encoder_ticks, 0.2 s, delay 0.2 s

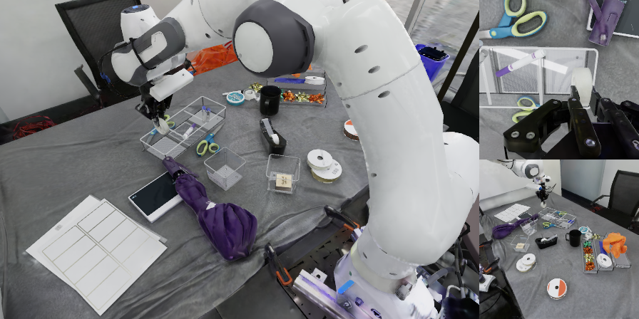R joints 12 43 1 -82 0 127 -6, 712 166 155, 2 2 -100, -30 95 1, 19. Camera -58 401 772, 56 -40 -72, -58 -81 0
2184,2536,2062,1116,2044,3492,1983,19

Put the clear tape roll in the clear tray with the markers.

2194,2567,2054,1164,2037,3459,1997,0
